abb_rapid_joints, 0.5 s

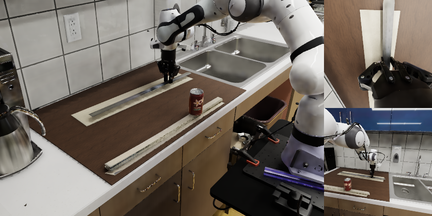R joints -20 52 11 -75 -10 124 -96, 720 -155 225, -2 1 -100, -100 7 2, 30. Camera -171 959 881, 56 -67 -50, -77 -64 0
MoveAbsJ [-20.3,51.8,11.2,-75.0,-9.6,124.2,-95.6], vmax, fine, tool0;
g_MoveTo 29.6;

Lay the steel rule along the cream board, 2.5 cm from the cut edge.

MoveAbsJ [-18.1,51.1,11.1,-76.8,-9.8,126.5,-91.6], vmax, fine, tool0;
g_MoveTo 0.3;
